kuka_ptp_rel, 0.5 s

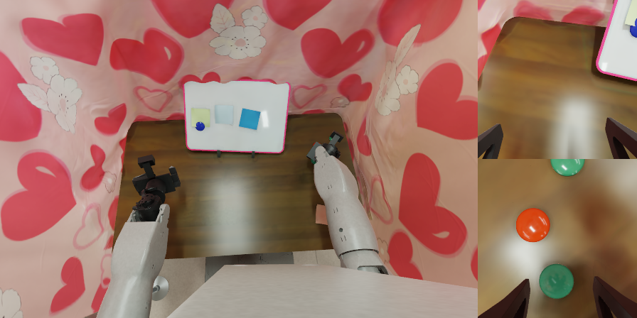R joints 1 -2 1 74 -44 -34 -43, 527 -282 50, 36 -24 -90, -60 -80 -3, 54. L joints -29 14 1 -108 26 29 -21, 414 333 186, 72 20 -66, 25 -97 -1, 89. Torso joints -61. Base. Head 0 69. Camera 160 60 958, 37 0 -93, -1 -100 0

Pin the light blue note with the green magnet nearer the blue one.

R: PTP_REL {A1 -1.57, A2 0.12, A3 1.06, A4 -5.40, A5 0.47, A6 3.12, A7 2.20}
R: GRIP(55.6)
L: GRIP(90.0)
